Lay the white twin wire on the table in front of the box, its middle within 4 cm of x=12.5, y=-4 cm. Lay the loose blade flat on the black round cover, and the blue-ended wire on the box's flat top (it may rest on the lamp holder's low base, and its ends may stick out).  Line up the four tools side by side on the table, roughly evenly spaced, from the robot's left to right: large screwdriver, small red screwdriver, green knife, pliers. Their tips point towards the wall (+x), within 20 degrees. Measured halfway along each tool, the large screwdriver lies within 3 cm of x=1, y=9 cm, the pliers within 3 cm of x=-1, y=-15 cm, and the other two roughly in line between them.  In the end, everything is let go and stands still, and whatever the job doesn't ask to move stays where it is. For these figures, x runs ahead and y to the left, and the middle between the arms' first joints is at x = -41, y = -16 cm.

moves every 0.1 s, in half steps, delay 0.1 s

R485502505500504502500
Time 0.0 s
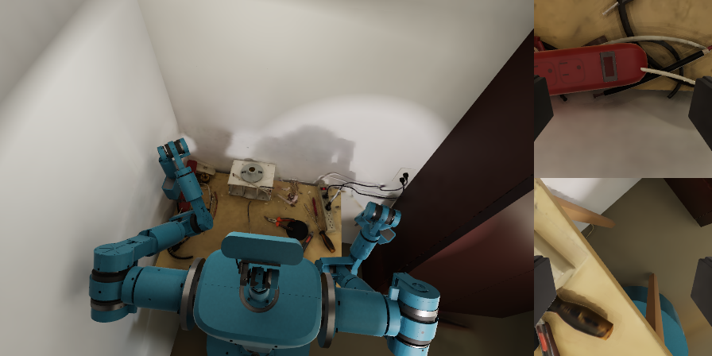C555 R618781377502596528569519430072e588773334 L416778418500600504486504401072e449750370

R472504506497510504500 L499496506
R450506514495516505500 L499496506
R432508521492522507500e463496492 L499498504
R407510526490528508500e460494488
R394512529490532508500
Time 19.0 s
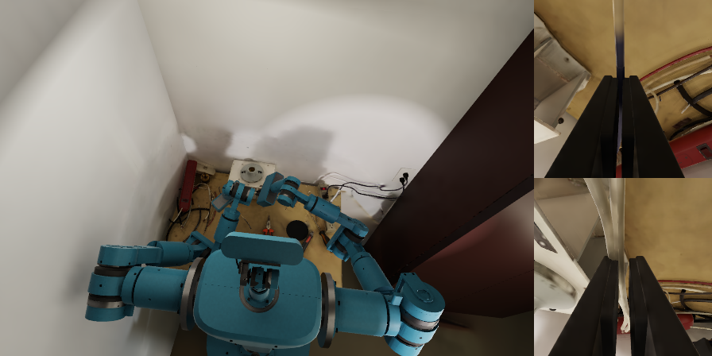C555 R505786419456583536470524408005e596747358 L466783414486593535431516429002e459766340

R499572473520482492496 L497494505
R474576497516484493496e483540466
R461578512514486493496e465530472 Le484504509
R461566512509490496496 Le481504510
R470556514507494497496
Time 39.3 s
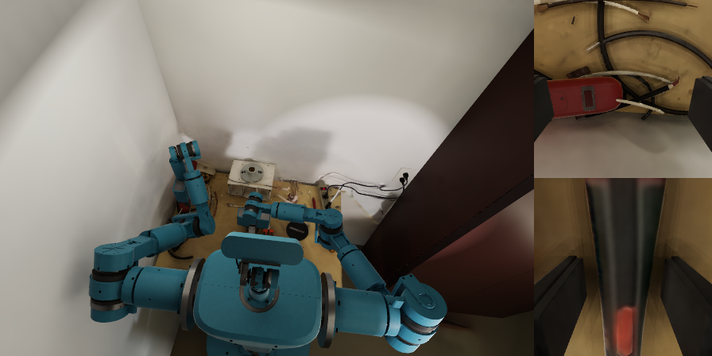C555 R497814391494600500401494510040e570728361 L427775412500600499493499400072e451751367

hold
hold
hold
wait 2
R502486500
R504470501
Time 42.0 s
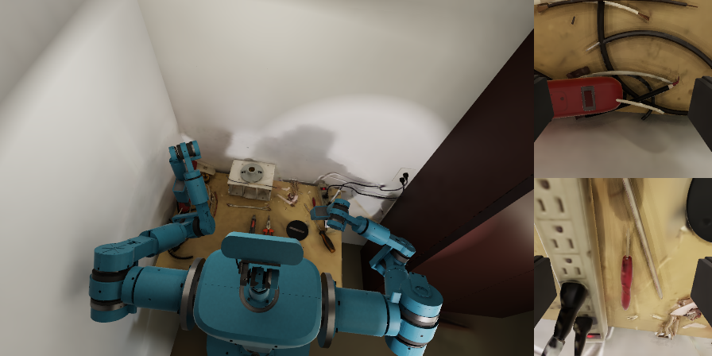C555 R578793399498595530400500492072e639753345 L427775412500600499493499400072e451751367

hold
hold
R500508510502500500460
R498516520502500500460
R498524530500500500464
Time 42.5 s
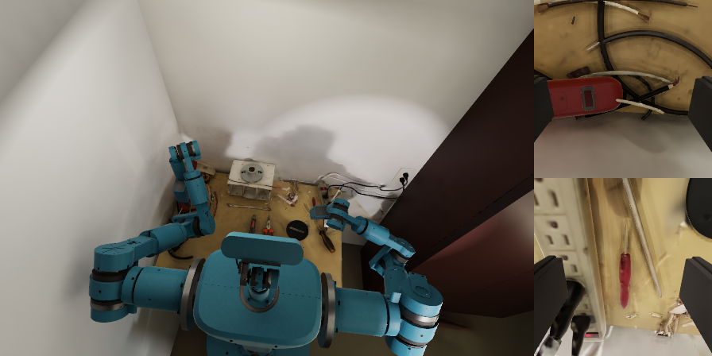C555 R577795401497595531400500493044e638754345 L427775412500600499493499400072e451751367

R496530538500500500480
R498532540500500498492e478514499
R497534542e474516499
R493540533
R497544526
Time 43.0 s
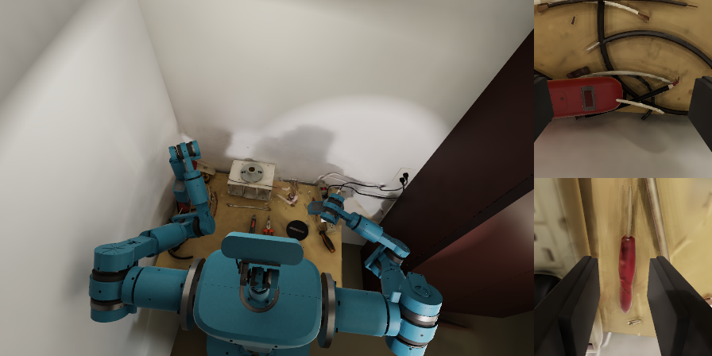C555 R576804412498595531400500493025e635756345 L427775412500600499493499400072e451751367

R499538516
R500528508
R499516504
R500510502
R500504502
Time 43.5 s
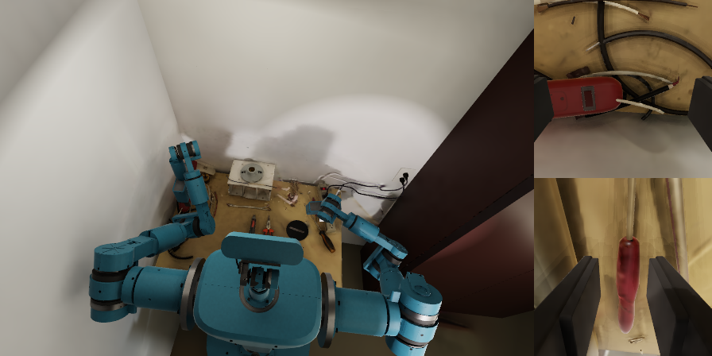C555 R576810414498595531400500493025e633757344 L427775412500600499493499400072e451751367

hold
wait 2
R500504500500502502500
R498504500
R500504500
R500504500
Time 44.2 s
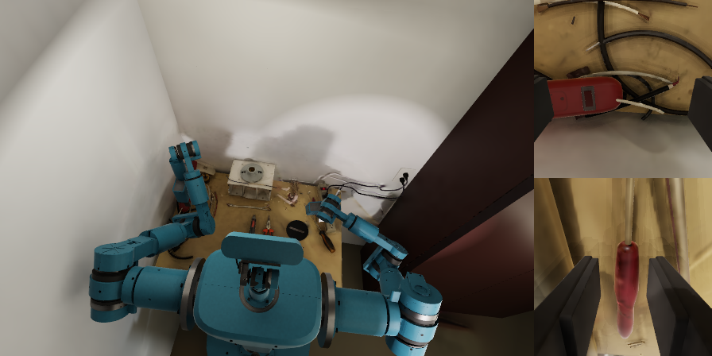C555 R576811414498595531400500493025e633758344 L427775412500600499493499400072e451751367

R500504500
R500502500
R500504500
R500504500
R500504500
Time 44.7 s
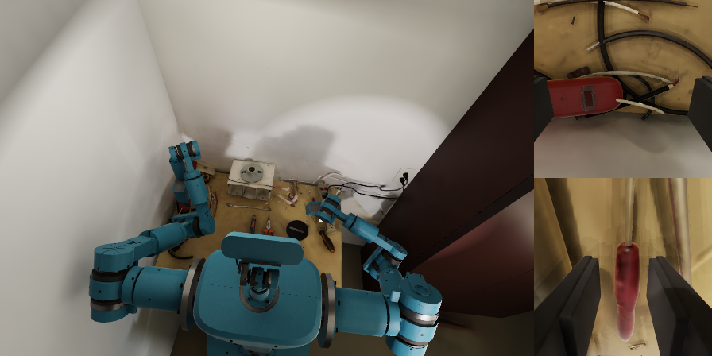C555 R576812414498595531400500493025e633758344 L427775412500600499493499400072e451751367

R500504502
R500504502
hold
R500504500
R500504500
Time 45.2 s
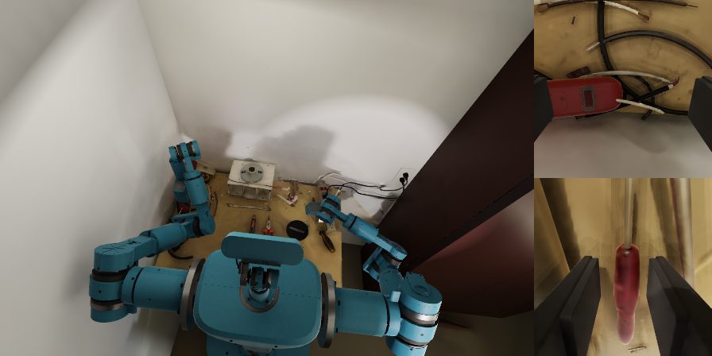C555 R576813415498595531400500493025e633758344 L427775412500600499493499400072e451751367

R500504500
R500504502
R500504502
hold
R500504500
